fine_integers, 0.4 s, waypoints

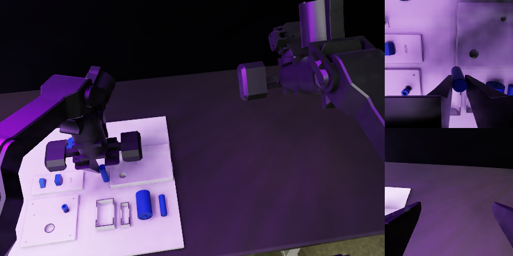R 349 -249 281, 78 2 -63, 2 -100 -1, 85. L 341 118 89, 9 0 -100, -5 -100 0, 12. Camera -121 13 706, 65 -14 -75, -21 -98 0
34902,-24889,28120,-28252,-217,-13453,8535,34120,11778,8948,31361,-722,1447,1236

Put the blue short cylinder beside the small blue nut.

34906,-24901,28098,-28256,-203,-13451,8535,28819,20547,8745,31423,-886,1501,0
